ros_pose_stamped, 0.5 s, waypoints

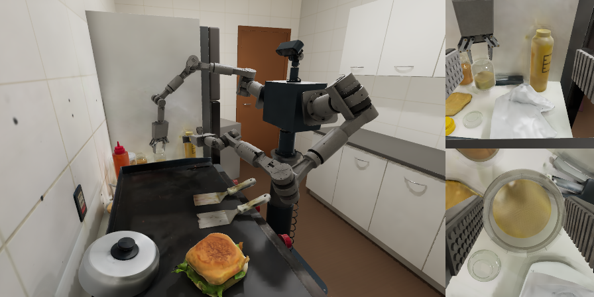R 601 -457 163, 12 -22 -97, -88 -48 0, 58. L 437 -127 334, 10 -98 -17, -100 -10 1, 79. Camera 660 927 657, -32 -88 -34, -94 34 0
right_pose: {position: {x: 0.6012, y: -0.4570, z: 0.1627}, orientation: {x: 0.854, y: -0.505, z: 0.109, w: 0.064}}
right_gripper: {position: 0.0584}
left_pose: {position: {x: 0.4375, y: -0.1268, z: 0.3336}, orientation: {x: 0.569, y: -0.512, z: 0.475, w: 0.434}}
left_gripper: {position: 0.0788}

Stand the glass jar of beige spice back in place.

right_pose: {position: {x: 0.6010, y: -0.4553, z: 0.1305}, orientation: {x: 0.854, y: -0.504, z: 0.110, w: 0.067}}
right_gripper: {position: 0.0520}
left_pose: {position: {x: 0.4383, y: -0.1269, z: 0.3327}, orientation: {x: 0.567, y: -0.513, z: 0.476, w: 0.434}}
left_gripper: {position: 0.0806}
